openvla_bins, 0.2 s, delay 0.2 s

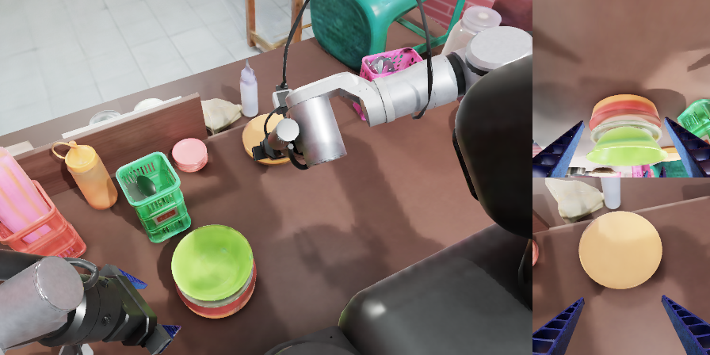R 43 -63 904, -15 1 99, 97 -21 15, 100. L -188 227 692, 28 33 90, -69 -59 42, 100. Camera 783, 0 -58 -81

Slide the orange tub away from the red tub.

done
